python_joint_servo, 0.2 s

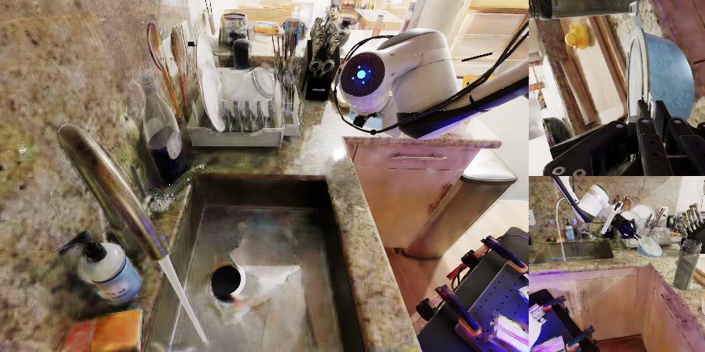R joints 41 15 -27 -122 -65 124 41, 611 -26 319, 34 -76 -55, -11 55 -83, 11. Camera 247 611 669, 59 -43 -68, -58 -82 2
arm.servo_j([0.709, 0.261, -0.477, -2.129, -1.135, 2.164, 0.714])
arm.gripper.move(0.011)

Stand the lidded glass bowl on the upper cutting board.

arm.servo_j([0.656, 0.311, -0.512, -2.096, -1.188, 2.248, 0.688])
arm.gripper.move(0.000)
